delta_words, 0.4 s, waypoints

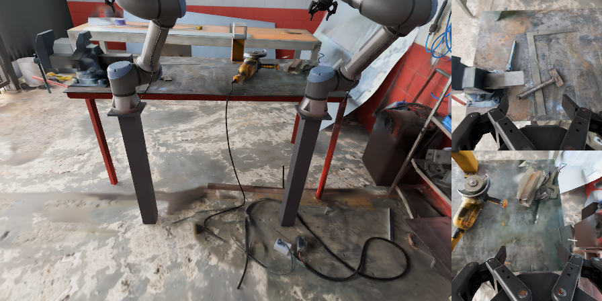R 543 193 1640, 0 89 46, 100 -1 1, 88. L -575 178 1620, -2 88 47, 100 1 2, 87. Camera 1493, 1 57 82, 100 -2 0

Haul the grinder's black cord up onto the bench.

L right 128 down 53 near 72 tipaway 1 cw 8 tipright 1
